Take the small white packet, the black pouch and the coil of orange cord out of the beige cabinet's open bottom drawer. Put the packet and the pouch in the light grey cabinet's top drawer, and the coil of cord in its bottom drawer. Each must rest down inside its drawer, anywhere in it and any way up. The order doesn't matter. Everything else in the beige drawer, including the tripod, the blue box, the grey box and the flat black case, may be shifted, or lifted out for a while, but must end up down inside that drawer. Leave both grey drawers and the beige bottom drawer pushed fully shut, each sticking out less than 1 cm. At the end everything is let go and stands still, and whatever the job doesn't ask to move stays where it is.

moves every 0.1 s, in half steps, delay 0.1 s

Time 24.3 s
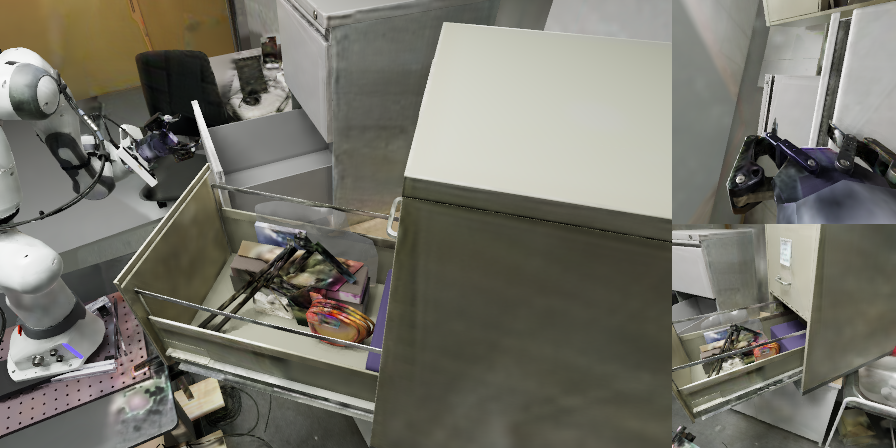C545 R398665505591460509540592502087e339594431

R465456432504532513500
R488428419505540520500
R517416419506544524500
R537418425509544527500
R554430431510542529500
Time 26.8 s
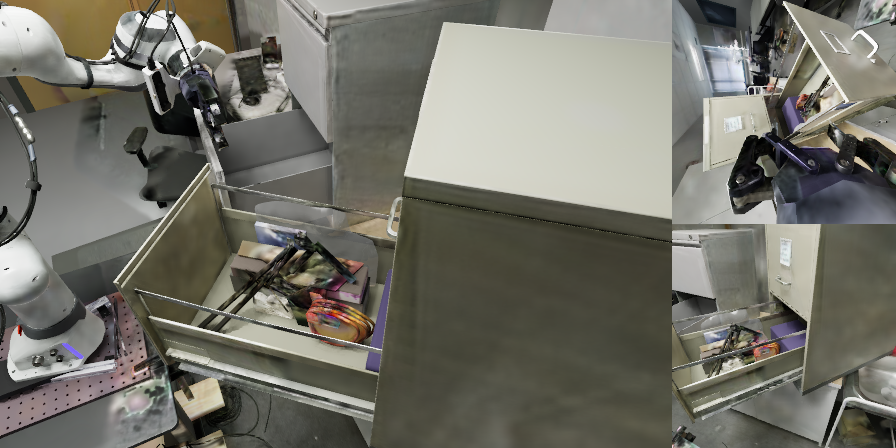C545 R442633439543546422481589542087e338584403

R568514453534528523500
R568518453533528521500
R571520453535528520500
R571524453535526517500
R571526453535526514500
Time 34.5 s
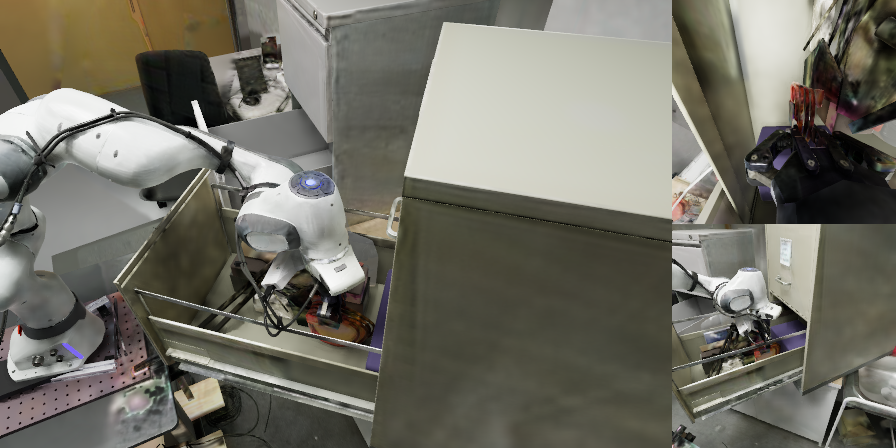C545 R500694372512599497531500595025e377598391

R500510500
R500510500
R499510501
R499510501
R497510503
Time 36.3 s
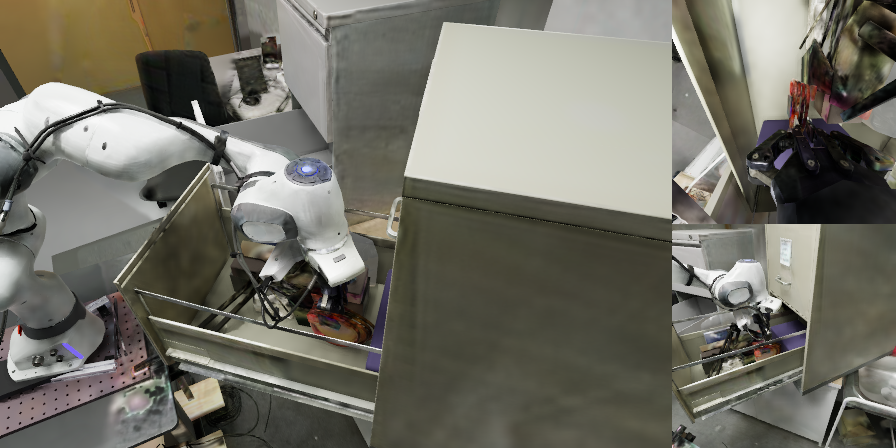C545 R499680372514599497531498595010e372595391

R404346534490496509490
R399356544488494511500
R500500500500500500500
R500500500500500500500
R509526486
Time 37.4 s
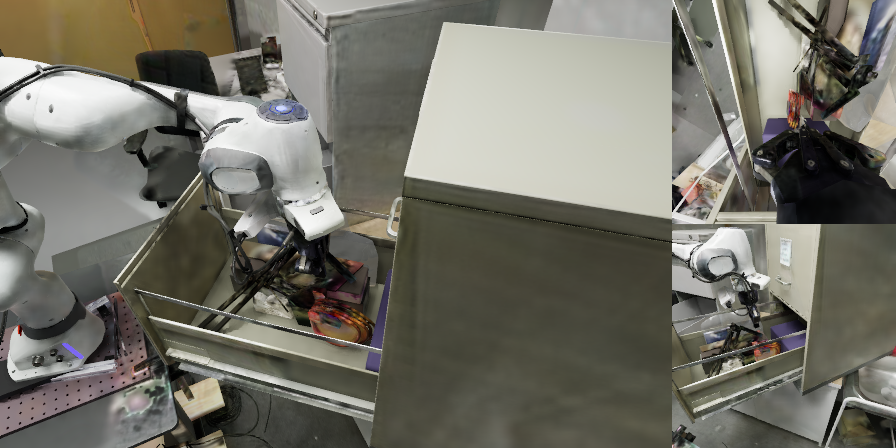C545 R491665376512599495530501595000e364590390

R514518492500502500540
R520534489500502500540
R527546488501504499540
R532554487501504499540
R530556486501504499540
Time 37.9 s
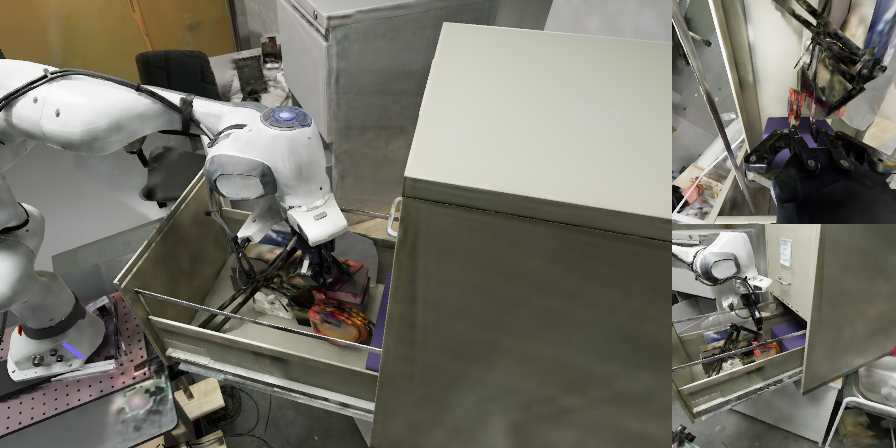C545 R494669374513599495531501595038e366591391

R530556486501504499539
R529556487503504500530
R529562487503504500512
R529568487
R524552491500500500495
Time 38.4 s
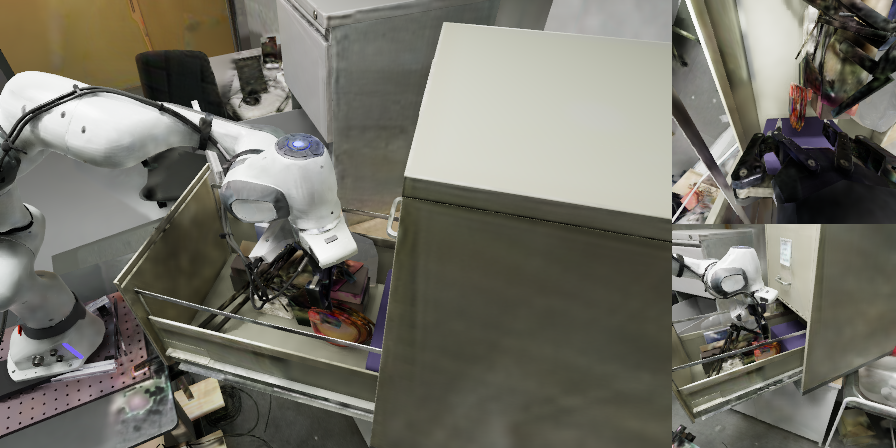C545 R498679372513599496534499594068e372594391

R519550494500500500493
R514546498500498500493
R511544498500498500495
R507534499
R504534499503498500493
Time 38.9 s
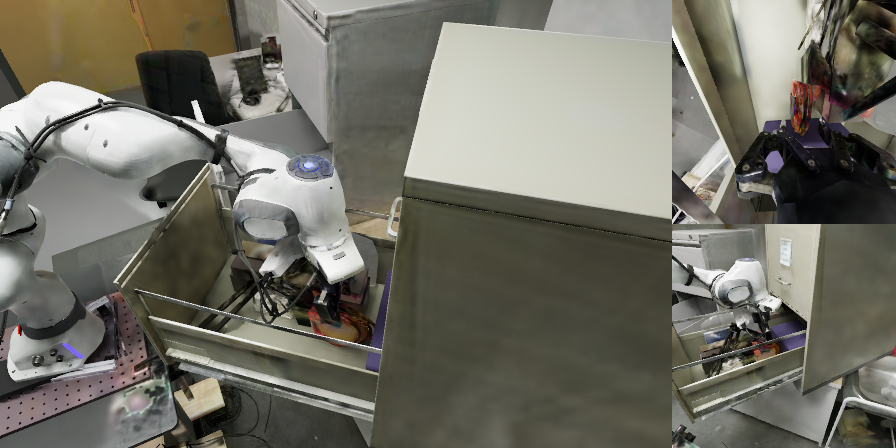C545 R501687371513599495535500594061e376597391

R501530499503498500493
R500528497503498500495
R500528497
R500528500
R501528501
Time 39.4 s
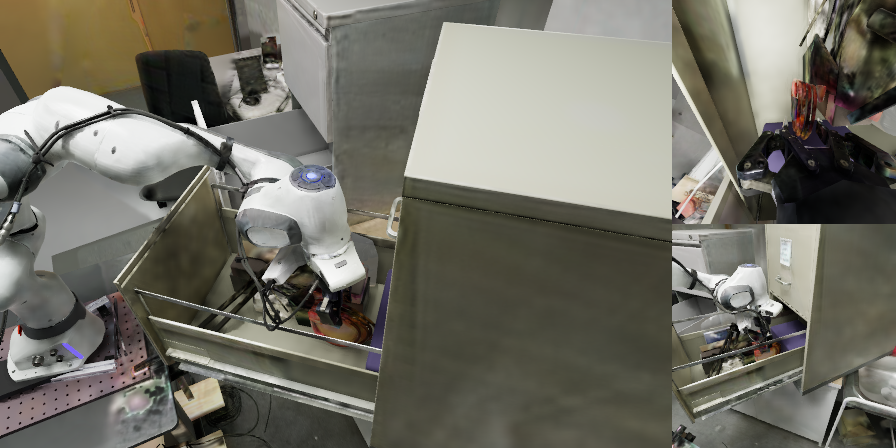C545 R501691371513599495535500594054e377598391

R500528503
R500522503500496500460
R499516501500496500460
R499510501500496500460
R497508503501496501460
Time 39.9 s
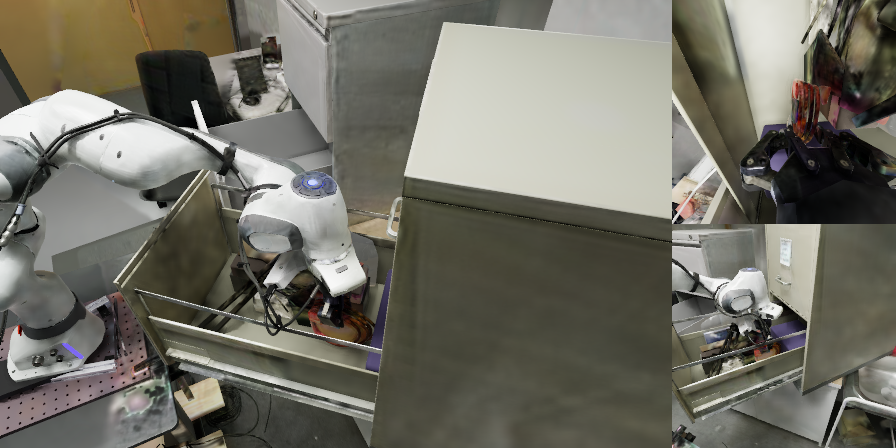C545 R501694371513599495535500594032e378598391

R497508503501498501468
R496508501501498501475
R497508503501498501475
R497508503501498501475
R497508503
R497508503
R497508503
R497508503
R497508503
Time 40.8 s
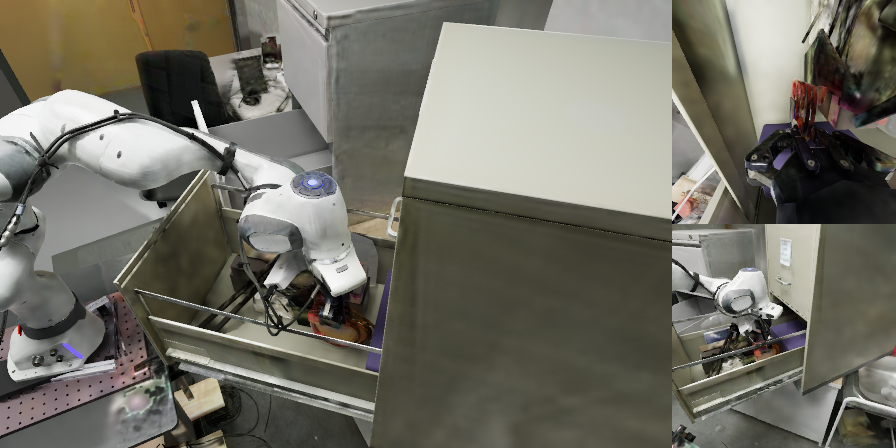C545 R502694371513599495534500594024e377598391

R497508503
R497508503
R497508503
R497508503
R497508503
R497508503
R497508503
R496474501
R494440503
R489406502
R481374503
R459350508497498506490
R433340513493498510490
R413340521488498514490
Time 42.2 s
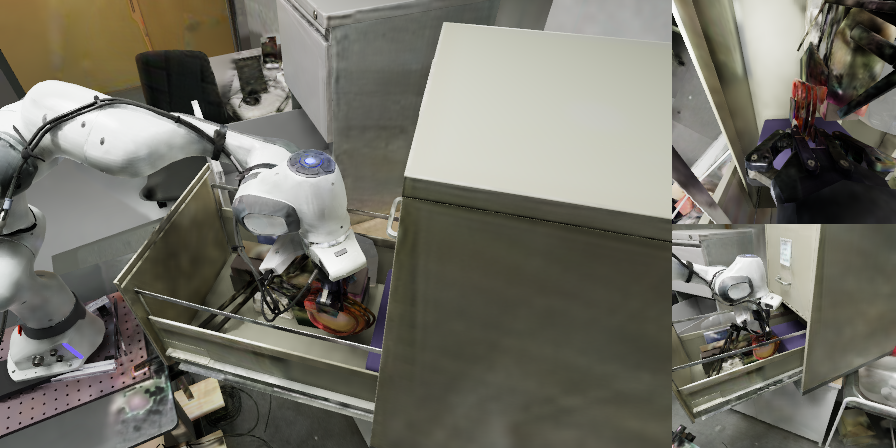C545 R498678372511599496532500595024e373595391

R401342529487498515490
R403348543487498512490
R410354550488496511490
R421362565490494507490
R430368575491492502490
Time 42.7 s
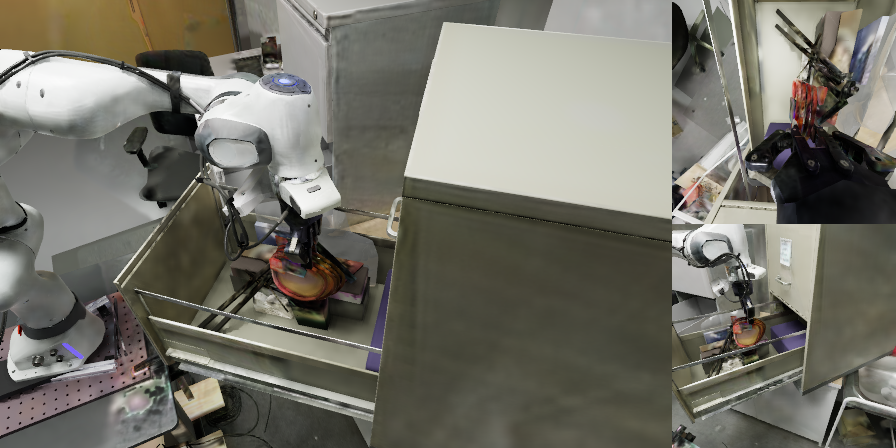C545 R483653381503600492526507596024e361589391

R443374588493490498490
R449378596493488495490
R458386602495486494490
R463390605495486491490
R471404592495490491490
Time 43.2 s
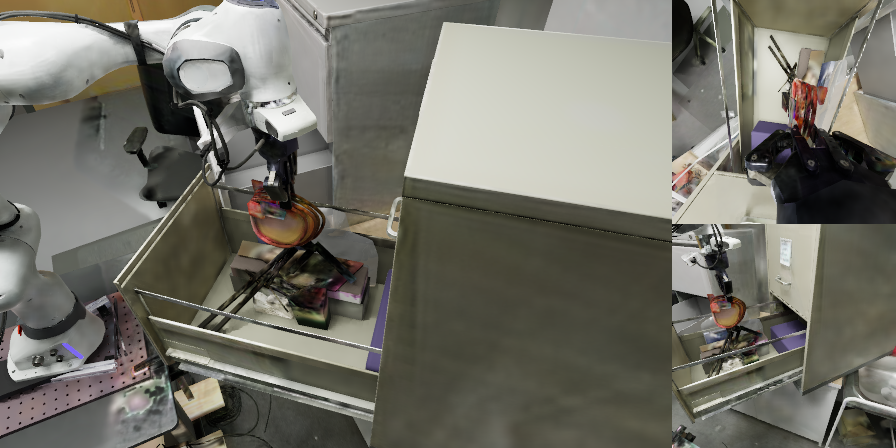C545 R475634402507600493514506599024e353586393

R474416578496492493490
R477430570496494493490
R479438568497494494490
R479448571497496494490
R476452577499496496490
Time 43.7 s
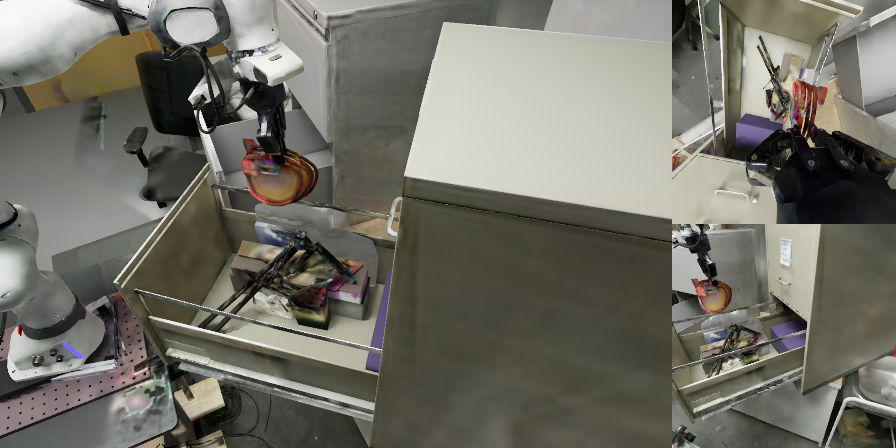C545 R472625419511599495505505600024e351585395

R476460580499496496490
R475466583499498496490
R477476584500498497490
R480484584500500497490
R481494583503500497490
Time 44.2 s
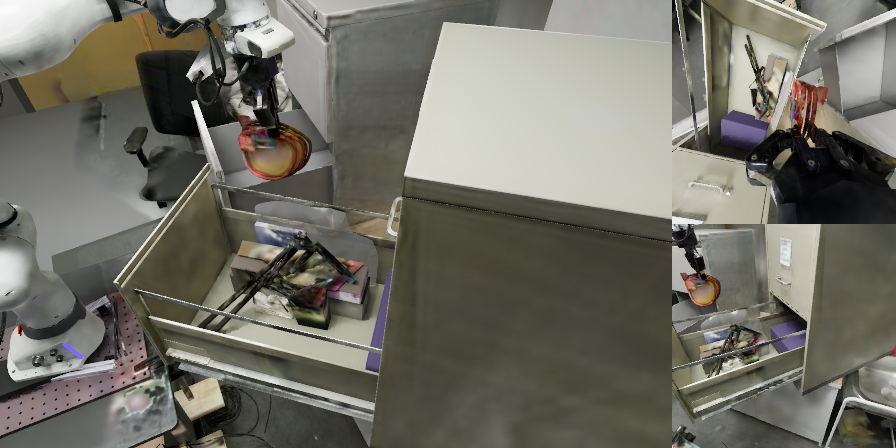C545 R467622437513599497498503600024e351585398

R485502584
R490512583506502497490
R492520586506504497490
R491528585507504499490
R490532583507504499490
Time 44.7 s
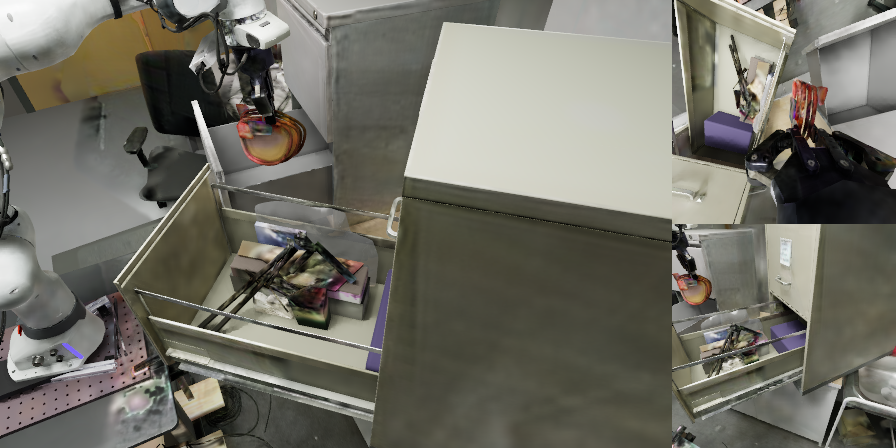C545 R464627453513599499495501600024e351586401

R488536582507504499490
R490538580507506499490
R488540579507506499490
R488540579507506499490
R488540579507506499490
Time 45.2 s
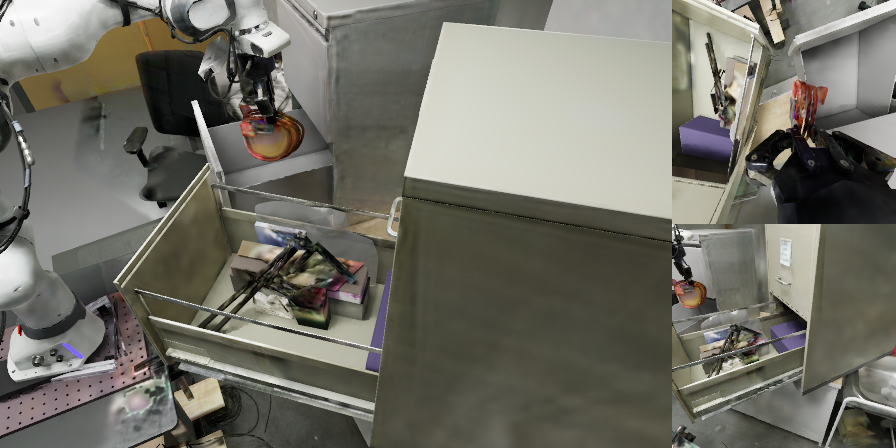C545 R462637469511599503494498600024e353587404

R488538579507506499490
R488540579507506499490
R488540579508506500490
R488542576506506500490
R490544575506506500490
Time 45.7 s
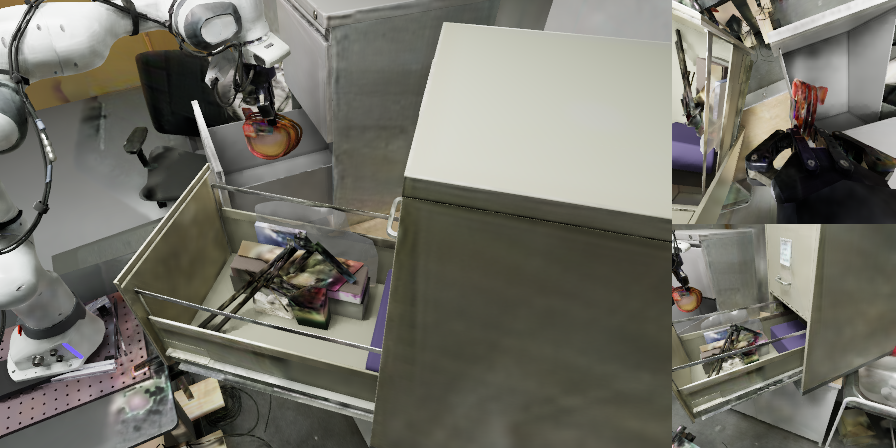C545 R459648483510599506494494600024e355588408

R491548570506506500490
R491552570504506499490
R493556566504506499490
R493558563503506497490
R495562559501506499490
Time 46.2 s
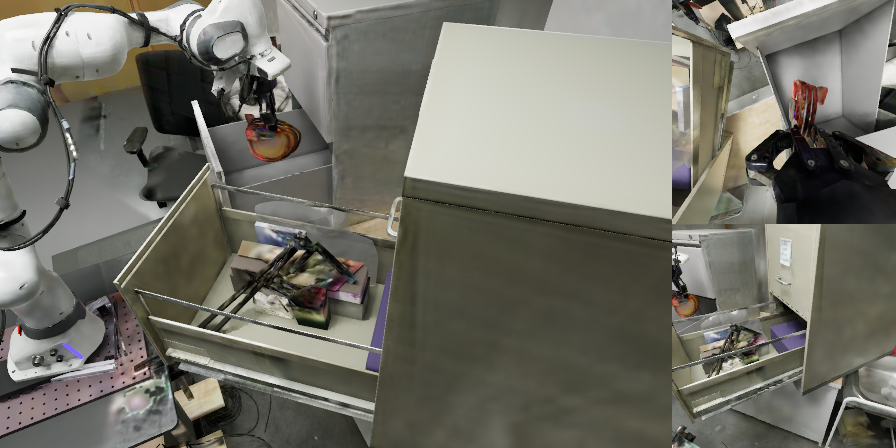C545 R457660496509599508494492600024e359591413

R496564555500506497490
R499566550499506496490
R501568545497506494490
R503570538495504494490
R504572534493504493490
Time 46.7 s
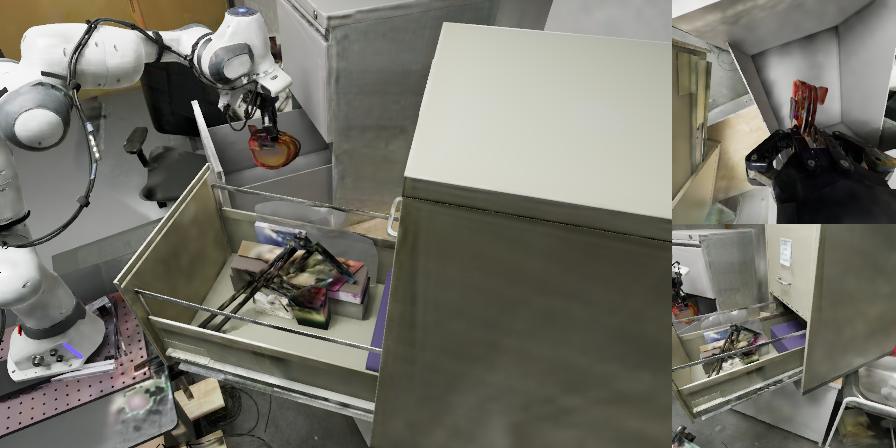C545 R455676506508599508494492600024e363595418

R506572533493504493490
R507572531493506493490
R507574531493506493490
R507574531493504493490
R507572531492504491490
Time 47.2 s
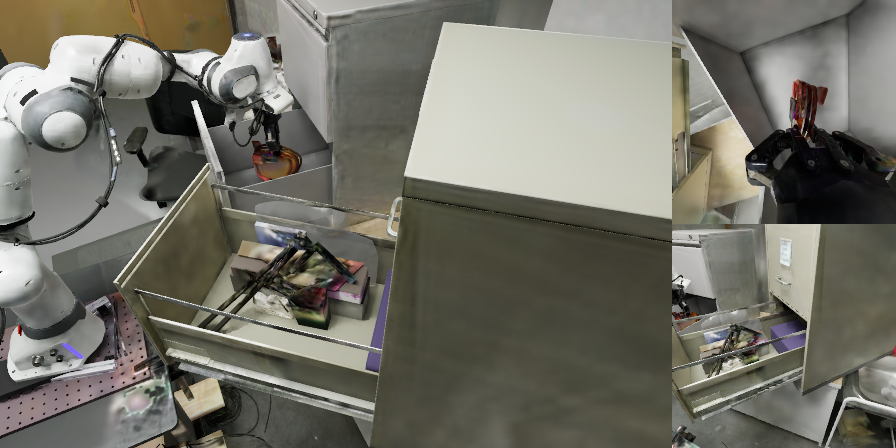C545 R454694511509599505494496600024e367600424

R507564529493504490490
R509544524495504491490
R511532520495504491490
R514522515496506493490
R516514515496506493490
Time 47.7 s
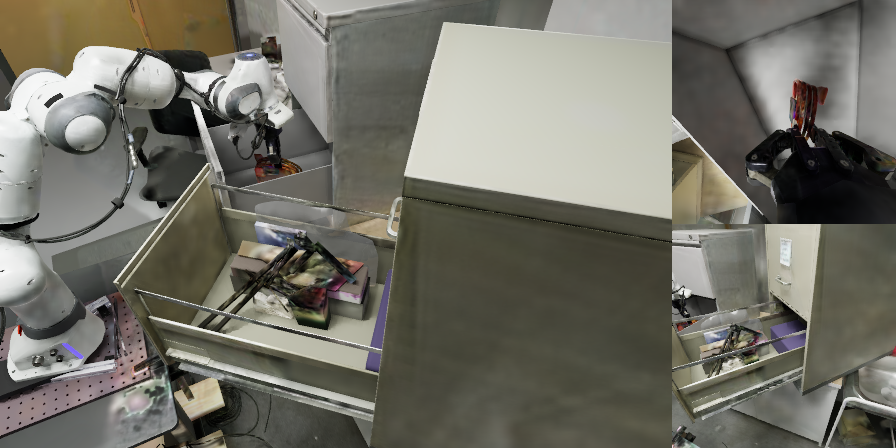C545 R453707515510599503493498600024e370604428

R518510513496504493490
R518506513495504491490
R518502513495504491490
R518498513496504490490
R518498513498504491490
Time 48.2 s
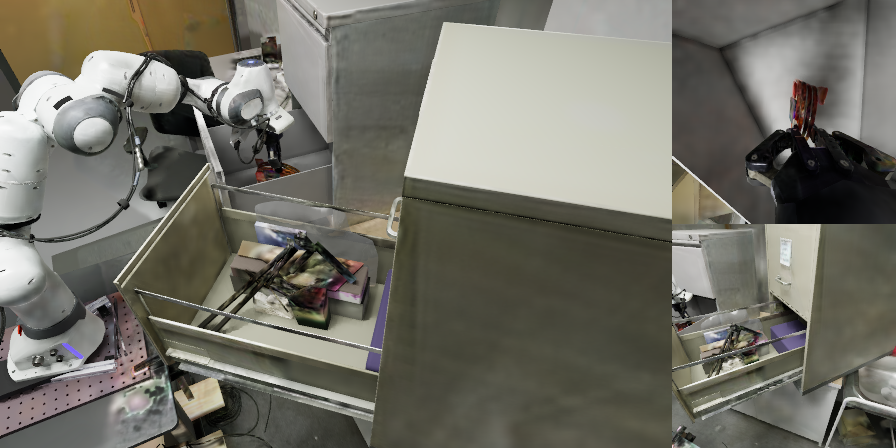C545 R453711517510600502493499600024e372606430

R518498511498504491490
R517502509496504493490
R517502509496504493540
R517502509496504493540
R517502506496506493540
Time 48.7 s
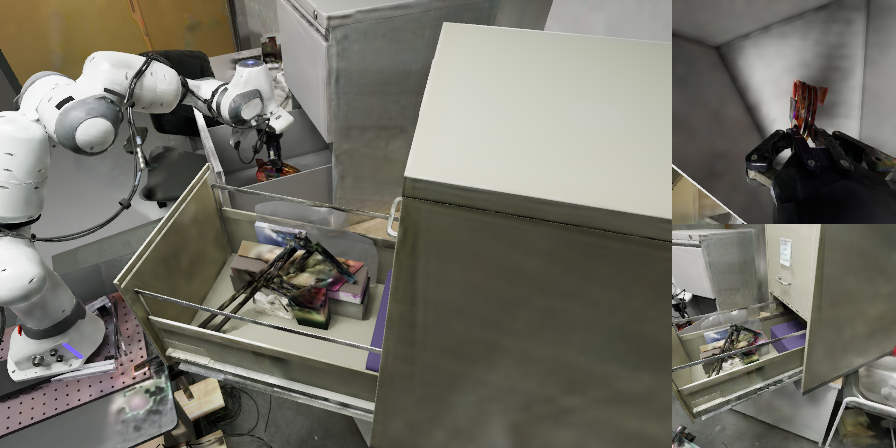C545 R453712518511599502493499600033e372607431

R517500504496506493537
R513498502497504494528
R507498502497502497519
R503498500499500499510
hold
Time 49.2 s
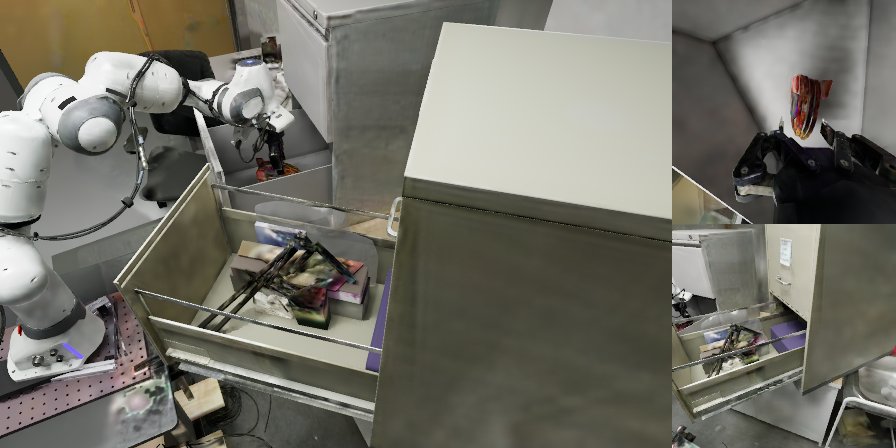C545 R455712519514599500495500600070e372608432

hold
R497500497
R497500497
R497500497
R497500497
R497500497
R497500497
R497500497
R497500497
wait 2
R492460500
R486422499
R468386494502502496492
R449364489503504492492
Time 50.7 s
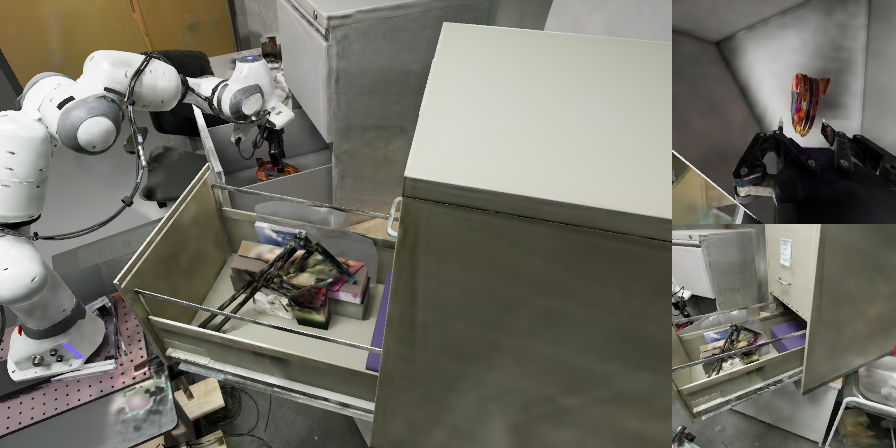C545 R455706519514599500495501600067e369605431

R419360477506510486478
R394368465506514480484
R376378451508516476471
R369384444510518475480
R369388441512518472468
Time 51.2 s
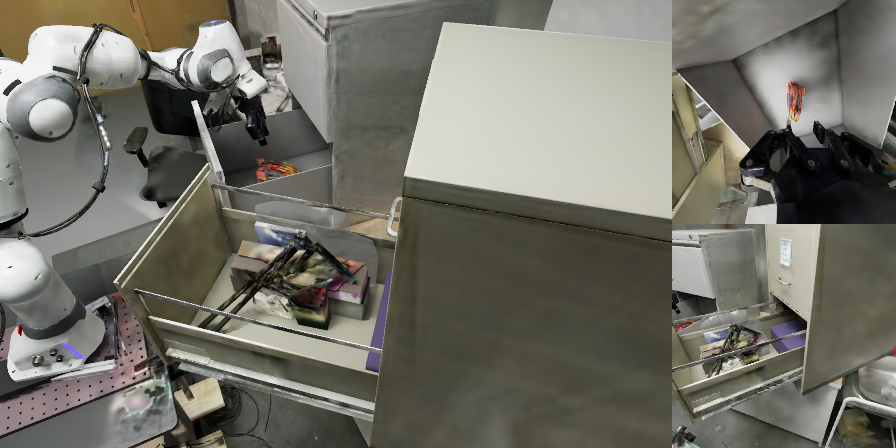C545 R441680517526597501503498600039e355593420

R374390440514518471475
R382408443515514472472
R388426446515512475481
R394452450518510478489
R400470453519508480500
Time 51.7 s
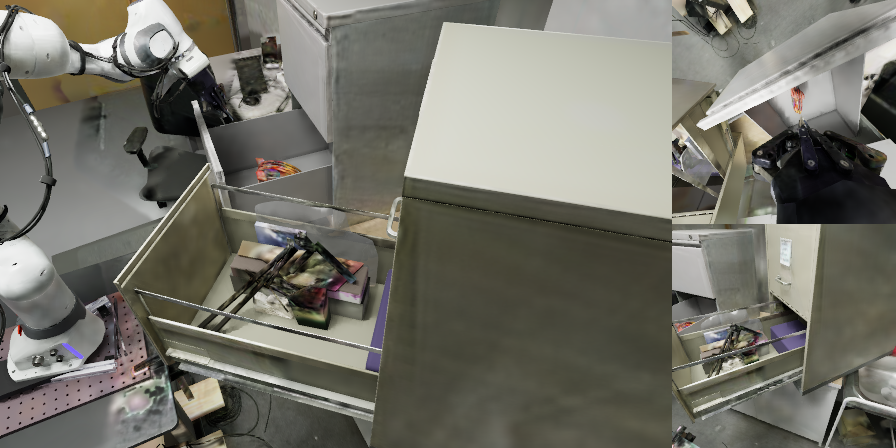C545 R421662510542591504512491599001e337584403

R403492454521506481500
R403506454522504482500
R408526454523502484500
R413542455523502487500
R428562460522502491500
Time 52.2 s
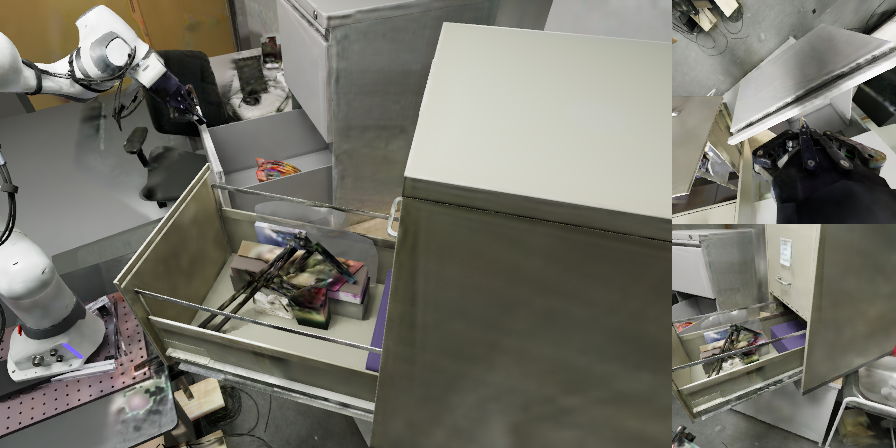C545 R405663504551585511514479597000e325582390

R443576465520500492500
R461586473519500497500
R475592479516500499500
R491588487515502502500
R502582493513502502500
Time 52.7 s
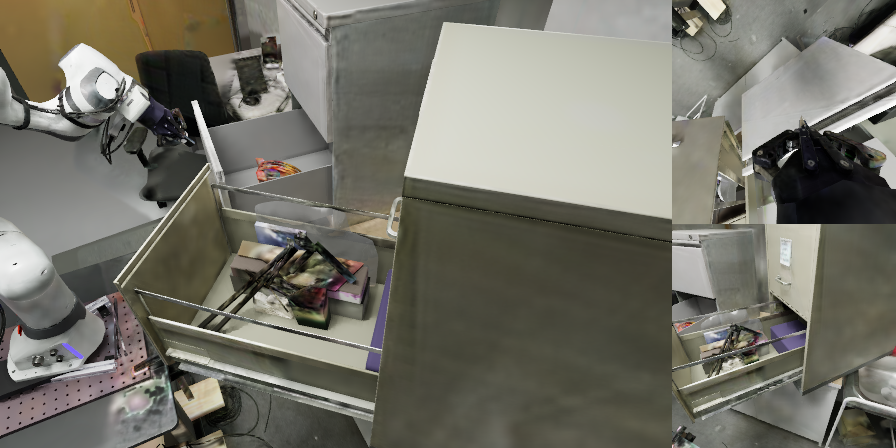C545 R397678499553583518514470594000e321583386

R520558506510500502500
R532536517508500503500
R536516524507500502500
R537506528506500500500
R537500531507498499500
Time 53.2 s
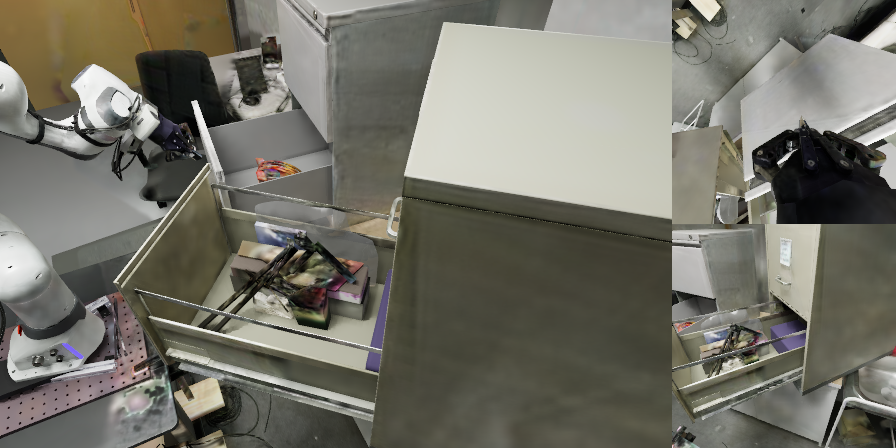C545 R402686499553583519516468593000e323582390

R535500533506498500500
R537500531506498500500
R544498533506498500500
R568496541507498496500
R587494547509498495500
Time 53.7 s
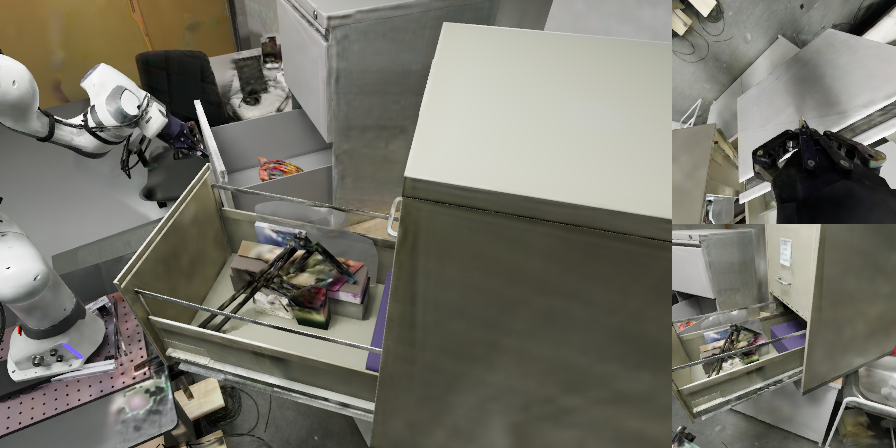C545 R407686501554582520515468593000e327582394

R605492555509498495500
R614492558509500495500
R621492560510500493500
R622492562510500493500
R622492562510500493500
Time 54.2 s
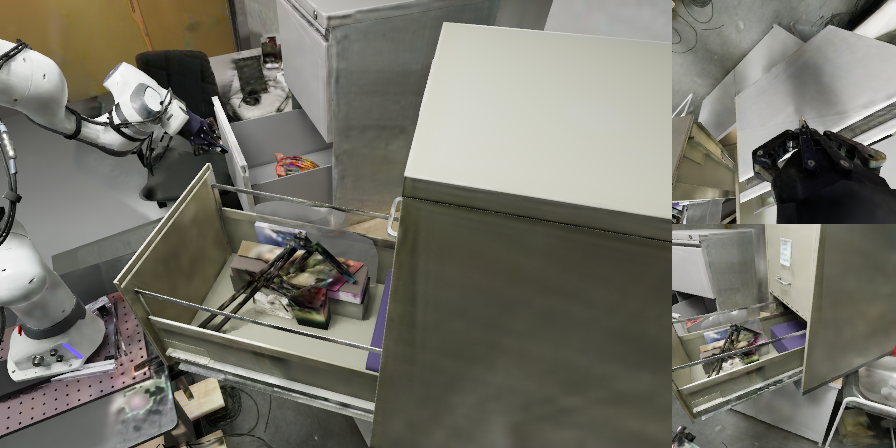C545 R422686507557580521514466593000e336583402

R621492560510498493500
R621490560509498492500
R619490559510498491500
R619490559510498491500
R619490559512498492500
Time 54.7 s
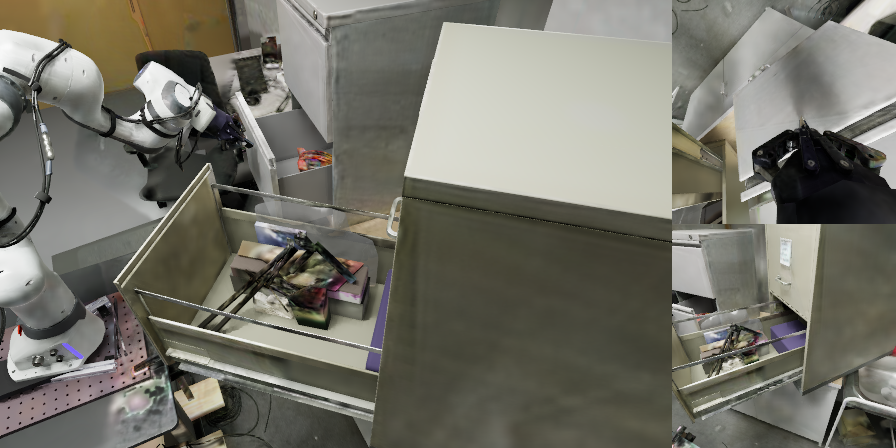C545 R439686514560577522512464592000e348587410

R621490560512498492500
R621490560512498492500
R618488560510498491500
R615488557509498492500
R604488554509498492500
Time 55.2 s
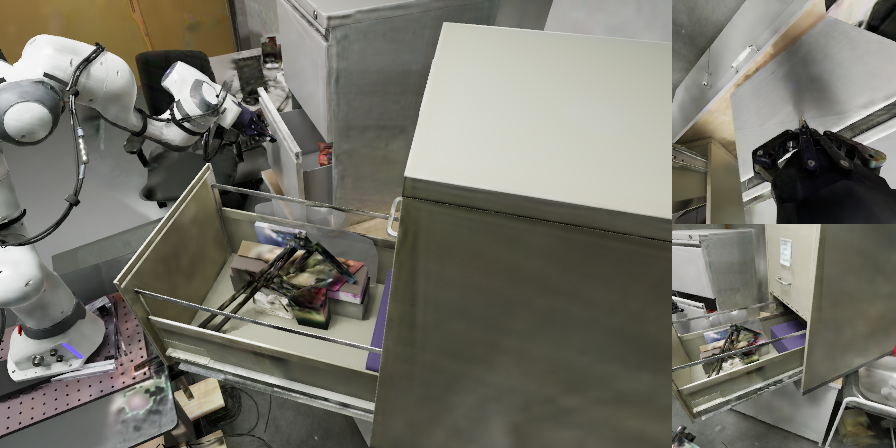C545 R456686521563574524511461591000e358592417

R594488549507496493500
R582488544507494493500
R572488540506494495500
R562488535504494496500
R557488532504494496500
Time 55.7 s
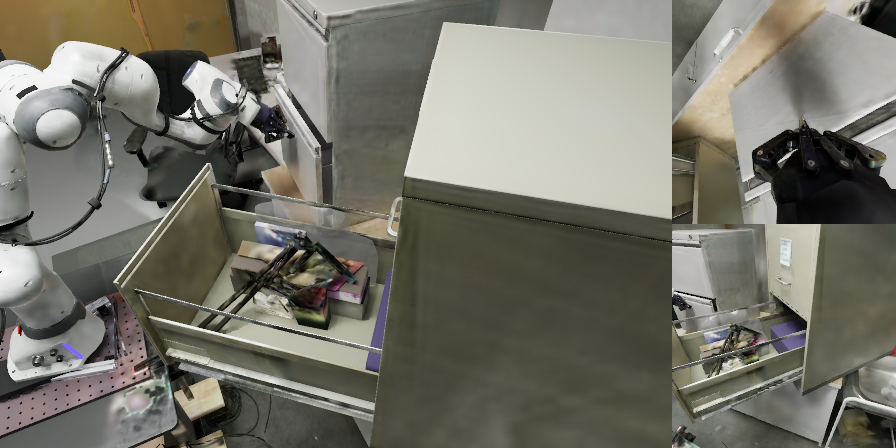C545 R467686526565572524511459591000e365598422

R548488529504494496500
R544488527504494499500
R540488526504494499500
R536488524504494499500
R536484521504496499500
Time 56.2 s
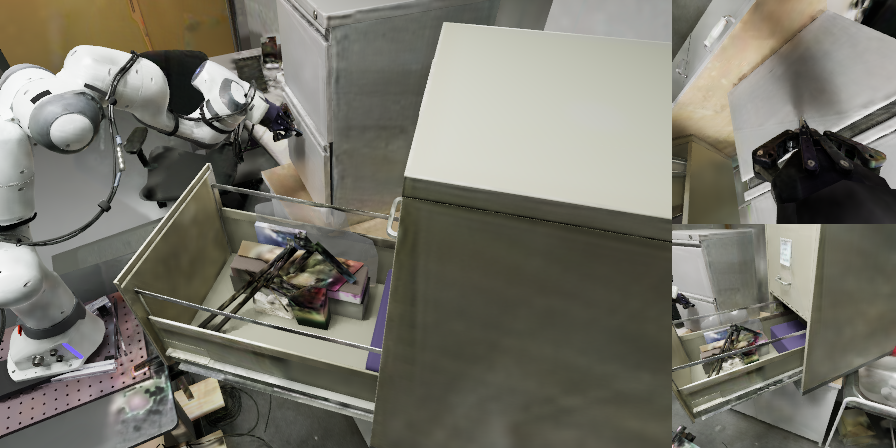C545 R472686528566571524510459591000e368600424

R536482521506496497500
R530482518504496499500
R532482517504496499500
R538480517506496497500
R538480517506496497500
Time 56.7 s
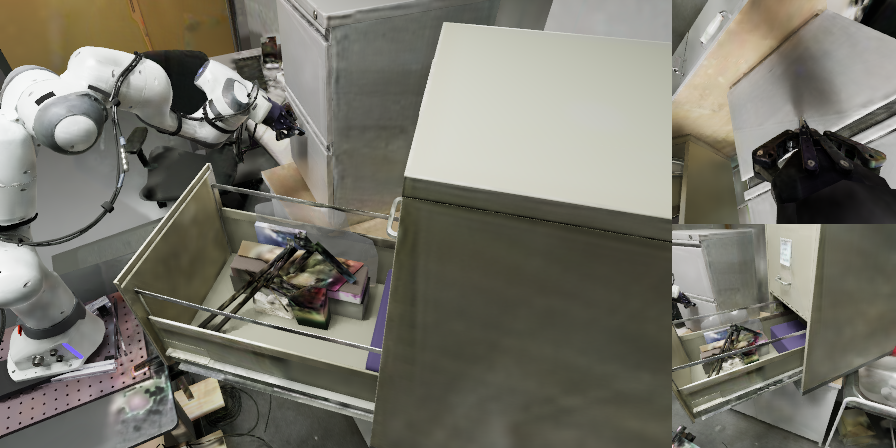C545 R473686529566571525510459591000e368600424

R538480517506496497500
R538480517506496497500
R538480517506496497500
R538480517506496497500
R538480517506496497500
R538480517506496497500
R538480517506496497500
R538480517506496497500
R511476506504496499500
R485470495503498500500
R467460484496498496500
R447452472489496494500
R445448464475494488500
R449450460465490483500
R463452460460488480500
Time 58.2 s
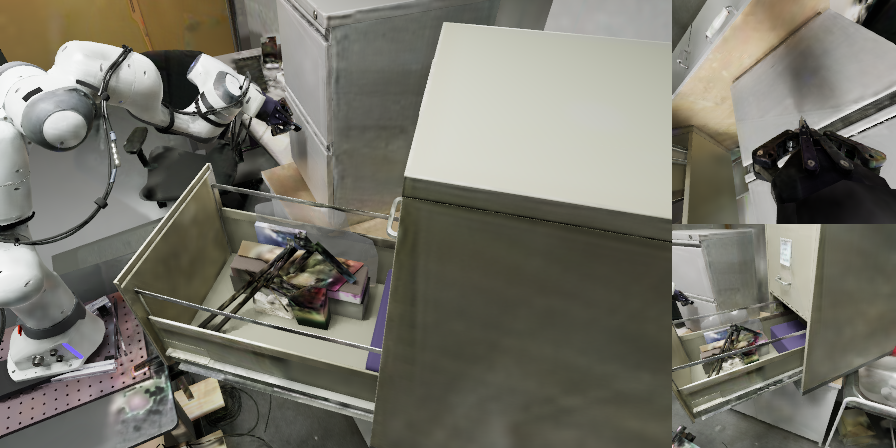C545 R470679526570569520507466594000e365598422

R475454464457486477500
R484456465456484476500
R490456468453484475500
R491454470453484475500
R493450471452484474500
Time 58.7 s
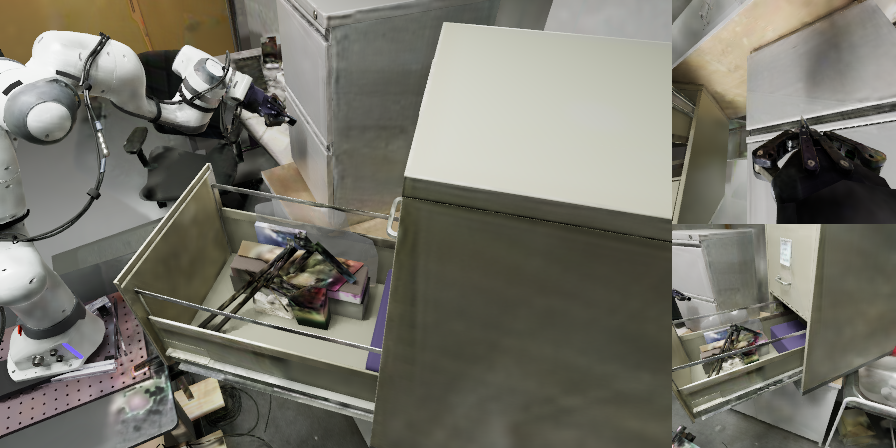C545 R469671521580560507497493600000e359594421

R494444473452484474500
R495440474452486474500
R494436476450486475514
R495432477450486475513
R497426479450488475523
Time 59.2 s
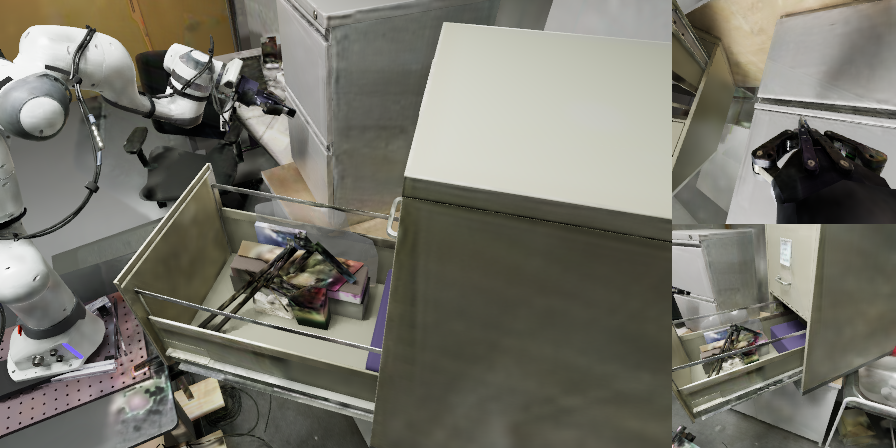C545 R470660517589545497491523597011e356593421

R498422480450488475513
R497418481450488475524
R498416483450490475516
R495414483450490475525
R492412483450492475519
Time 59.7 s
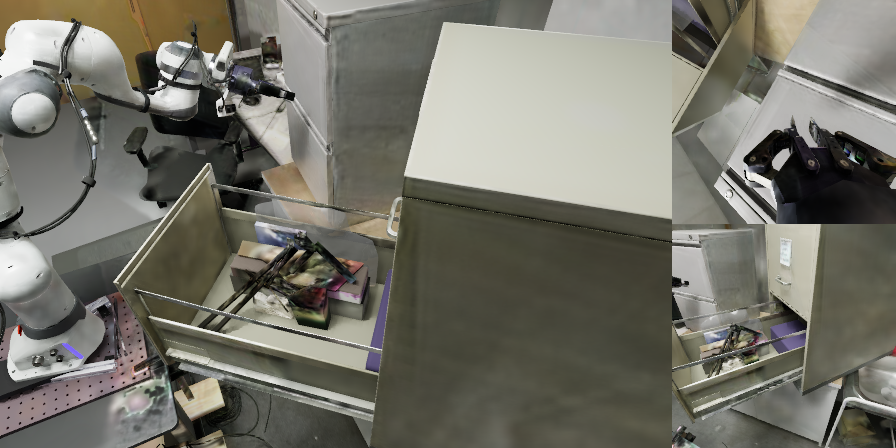C545 R471644514596526491494552585040e352591420

R488410484450492475519
R485410484449492477511
R479410484449494477515
R477410481447494478507
R471410480447496478511
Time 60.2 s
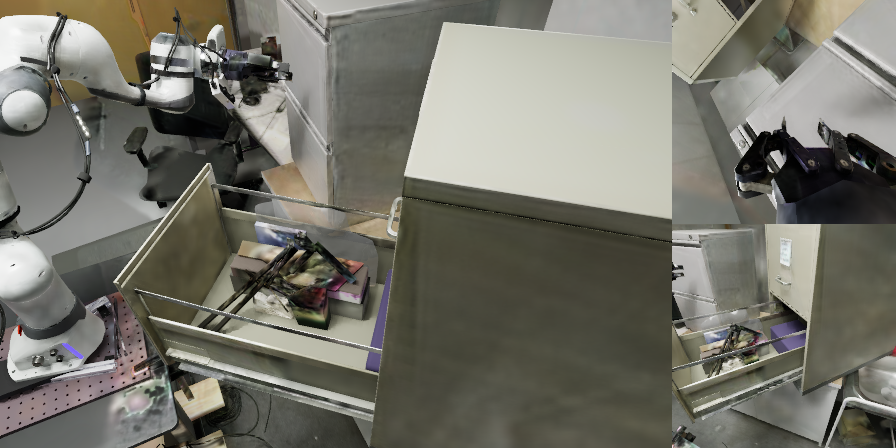C545 R471625512599505488504575566066e349590418

R470410479446496477506
R466410477446496477511
R464412479446498477506
R464414479447498478510
R465416483447498478505
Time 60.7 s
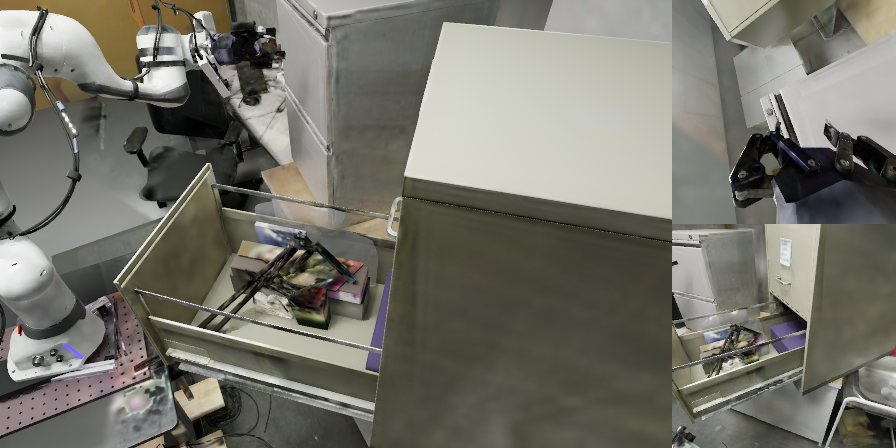C545 R467605509598484491519590540077e346587414

R471422492449498477510
R476430500447498475500
R488458516456496478500
R496482525462496483500
R502502531471496489500
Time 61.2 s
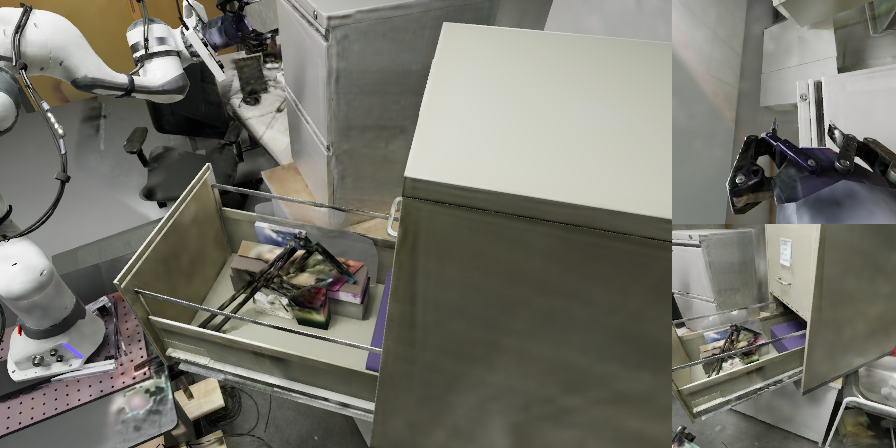C545 R465589511594465498535592516087e343586411

R506510533476496492500
R509514533479496495500
R509516527483498496500
R510514526485498498500
R512512527487498498500
